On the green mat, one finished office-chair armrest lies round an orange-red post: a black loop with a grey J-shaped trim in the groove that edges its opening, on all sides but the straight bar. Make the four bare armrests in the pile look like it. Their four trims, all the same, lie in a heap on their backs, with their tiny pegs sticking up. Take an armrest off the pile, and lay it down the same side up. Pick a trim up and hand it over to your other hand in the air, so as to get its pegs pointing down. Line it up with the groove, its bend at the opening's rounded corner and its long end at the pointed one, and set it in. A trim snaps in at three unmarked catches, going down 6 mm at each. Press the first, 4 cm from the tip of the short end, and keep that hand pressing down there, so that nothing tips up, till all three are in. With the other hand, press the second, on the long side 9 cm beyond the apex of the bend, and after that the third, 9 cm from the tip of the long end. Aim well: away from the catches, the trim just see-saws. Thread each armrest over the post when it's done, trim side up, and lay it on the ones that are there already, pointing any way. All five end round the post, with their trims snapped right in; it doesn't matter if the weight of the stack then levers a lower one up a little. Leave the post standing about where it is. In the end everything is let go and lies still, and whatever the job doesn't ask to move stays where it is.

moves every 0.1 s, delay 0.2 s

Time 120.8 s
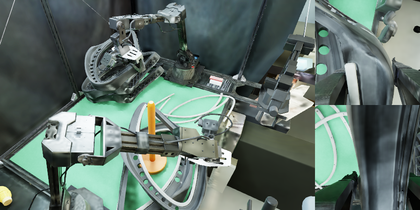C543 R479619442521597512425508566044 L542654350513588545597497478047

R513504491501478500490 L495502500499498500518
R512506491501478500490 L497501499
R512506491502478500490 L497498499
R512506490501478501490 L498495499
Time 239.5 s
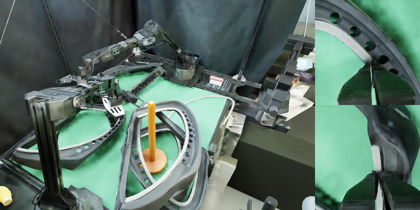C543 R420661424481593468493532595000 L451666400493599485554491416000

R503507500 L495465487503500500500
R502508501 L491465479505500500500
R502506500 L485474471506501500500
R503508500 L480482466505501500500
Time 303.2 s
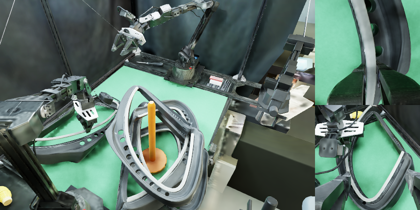C543 R456602450435531431431513571059 L430655384497599487561492421011

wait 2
L499501500500500499490
L499502499
L499506500499499498490
L497508500498499498490
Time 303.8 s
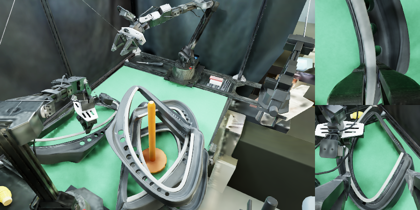C543 R456601450435531431431513571059 L430656383497599487560491421011

L497509500498498498490
L497509500499498497490
L497509500
L497508500
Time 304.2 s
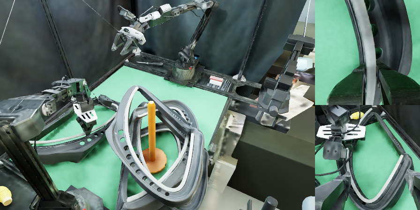C543 R456601450435531431431513571059 L429659383499599484561488422011

L498506501
L498505500
L499504500
L499502500
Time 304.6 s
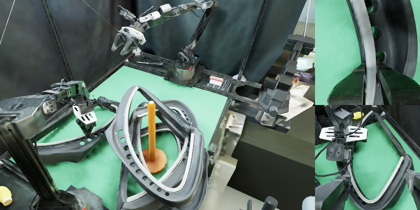C543 R456601450435531431431513571059 L429661383500599484561488422011

hold
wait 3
R497504499501501498500
R494507499502501497500
R486515497503502493460 L500500500500500500514
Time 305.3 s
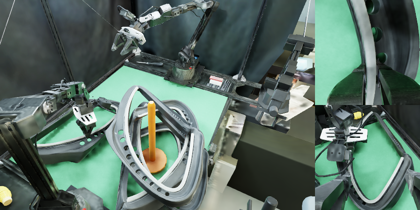C543 R456602450434532432431513572059 L428662383500599485562488422011

R480523495504503489460 L500501500500500500509
R474528494506504486460 L500501500500500500507
R472530493507504485473
R477525495506503488487
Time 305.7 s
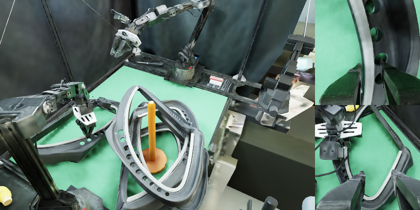C543 R450608449436542435436518575013 L428662383501599485562488422020

R476525495507503488500 L500497501
R473525494508504486500 L500495501
R478521496507503488500 L500495501
R478520496507504488500 L500490503
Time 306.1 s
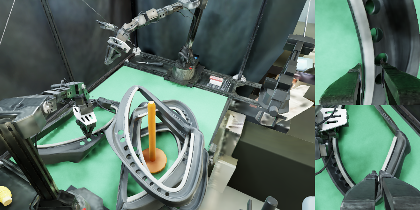C543 R440618447443559443445523580000 L429662382501599484562487422020

R475523494508505486500 L501484506
R481518495506504489500 L500484507
R481518493507504489500 L505482514502502500500
R477520491508505486500 L511480521501503499500
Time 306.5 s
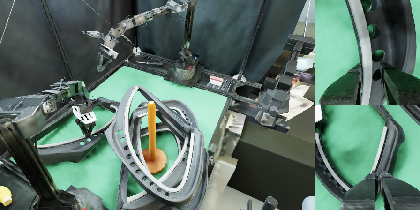C543 R433625446449571451453525585000 L429659382501598482562486423020

R477522489510505485500 L520484529500506499500
R480520489510505486500 L527490533499507499500
R484513488508504489500 L526494531499507499500
R488513487507503490500 L526496531499507498500
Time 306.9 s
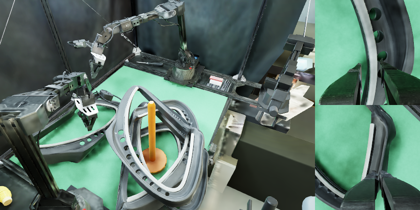C543 R424634444460584463465523591000 L433655390501598482558485420020

R489514487507504490500 L526498533499507498500
R490515486508504491500 L528498534500507498500
R491518484509504491500 L526501531500507498480
R495518482508504491500 L523502526500506499480
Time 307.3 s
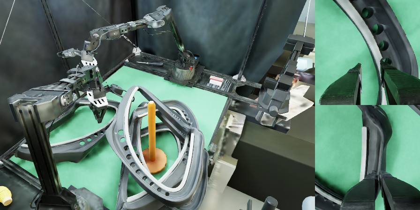C543 R418642441472593475476518595000 L442656402501598479551481416014

R497516484507503492500 L519501522500505499492
R500507488505502495500 L513498515501503499500
R501505490504501497500 L509498510
R501502490503501499500 L506498507
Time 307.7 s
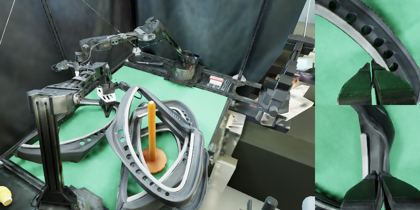C543 R417649438480597483481513597000 L446658408501597477547479414000

R502503490502501499500 L506498506
R502502491502500499500 L506498506502502499500
R502500491502500499500 L507497506
R502499493 L507496506
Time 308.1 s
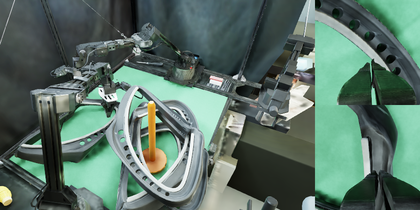C543 R416653436483598487483510598000 L447659408502597476547478414000

R502498493 L505495505
R502498494501500501500 L505496504
R502497494 L505495504
R502495495 L505495504
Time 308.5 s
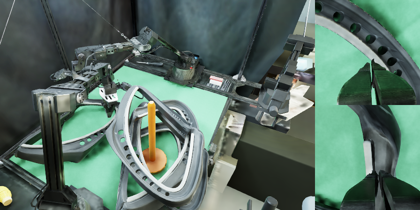C543 R416656435485598489484508598000 L447659409502597476546478414000

R502493495 L504496504
R502491495 L502497502
R502491495 L501498501
R502491495 L501498501
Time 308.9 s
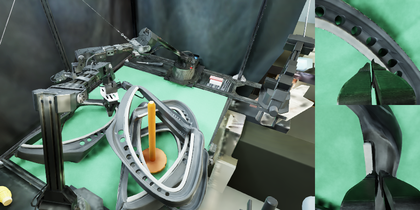C543 R416657435485598490484508598000 L448659410502597478546479413000

R502490495 L500498500
R502492496
R501492497
R499492499
R499492500
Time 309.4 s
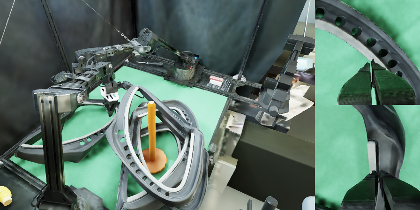C543 R417657434485598490484508598000 L448659410502597478545479413000

R500493500
R500495500
R500498500
hold
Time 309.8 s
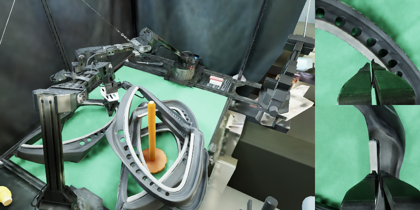C543 R417655434484598489484508598000 L448659410502597478545479413000

hold
hold
R501502501
hold
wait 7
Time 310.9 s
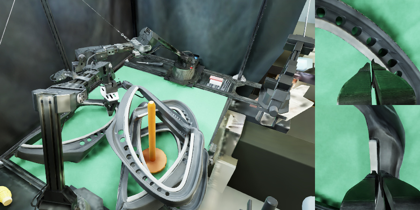C543 R417655434484598490484508598000 L448658410502598478545480413000

R500501500
R500503499
R501507497
R502510497
R502511497
R503513496
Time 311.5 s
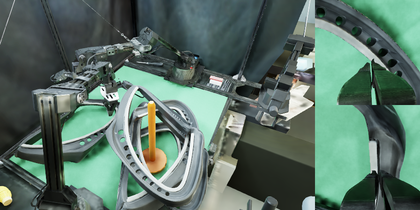C543 R417657434484598489484508598000 L448658410502598478545480413000

R503513496
R502512497
R502511497
R502512498
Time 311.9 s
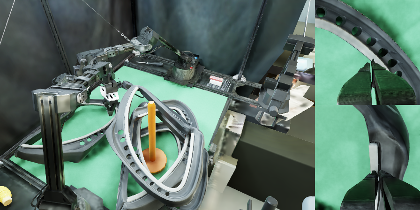C543 R417660433483598489484508598000 L448658410502598478545480413000

R502510497
R502511496
R502510497 L501501500
R503511498 L501502500
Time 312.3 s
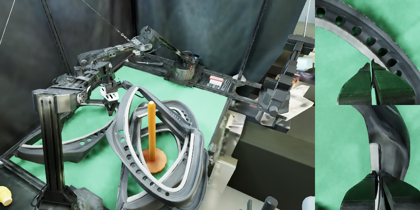C543 R417661433483598489484508598000 L448658410502598478545480413000

R503511498 L501505500
R502510498 L500509500
R503510498 L501512500
R503510498 L501516499
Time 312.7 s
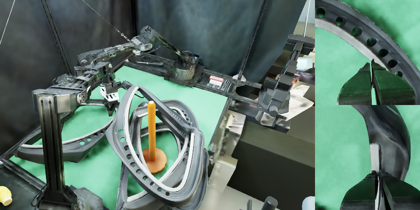C543 R417661433482598489484509598000 L448659410502598479545480413000

R502510498 L501519499
R502509498 L501520498
R503508498 L501519498
R502507498 L500518498
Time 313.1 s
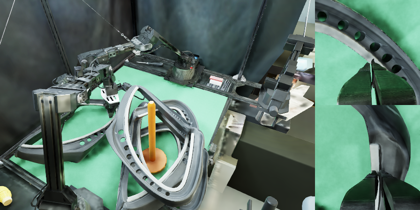C543 R417661433482598489484509598000 L449663410502598480546481413000

R503507498 L501517498
R502506498 L501516498
R502507499 L500514498
R502507499 L500512498
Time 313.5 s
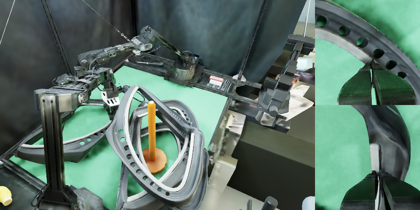C543 R417661433482598489484509598000 L449666410502598480546481413000

R502506498 L500511498
R502506498 L500511498
R501506499 L500511498
R502505498 L501511498
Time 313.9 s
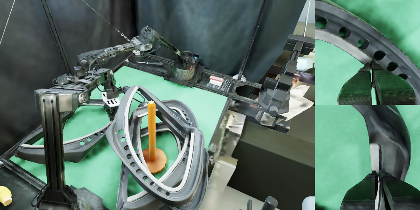C543 R417661433483598489484508598000 L449666410502598480545481413000

R502506499 L500510498
R502506498 L500509498
R502506499 L501502498
R502506499 L500495498
R502505499 L500483499
R502506499 L500471501
R501505499 L500460502
R501505499 L500456502
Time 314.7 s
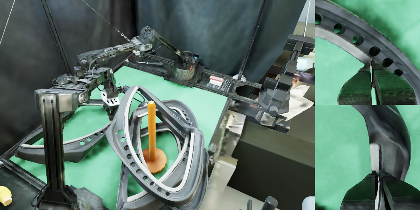C543 R417661433483598489484508598000 L448662409502597477545479413000

R501506499 L497456499502499501500
R502506498 L495457495503498501500
R501506499 L490464486503498500500
R502506498 L486469478503498500500
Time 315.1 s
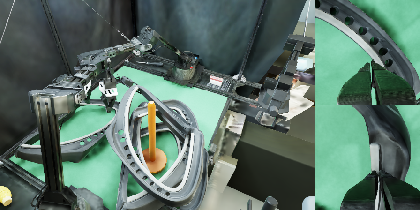C543 R417661433483598489484508598000 L448648408501597478545480413000

R502506499 L486482481
R502506499 L483490478501497501500
R502506498 L480494472501497500500
R502506498 L479494471502498500500
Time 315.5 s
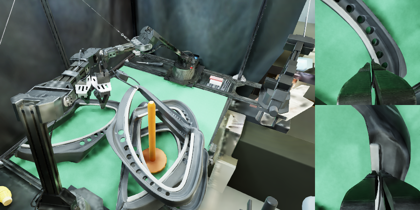C543 R417661433483598489484508598000 L444639400501598481547482413000

R502506499 L474498472503497501500
R502506498 L471502472503497501500
R501506499 L472504475502497500500
R502506499 L469507478502496500500
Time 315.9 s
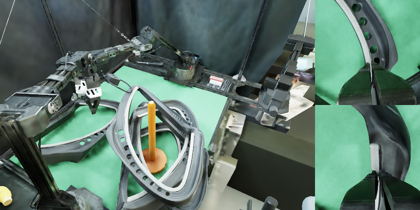C543 R417661433483598489484508598000 L436637390501599485549486414000

R501506499 L466511479502496501500
R502506498 L466513481502496501500
R502506499 L465514482502496501500
R502506499 L464515482503496500500
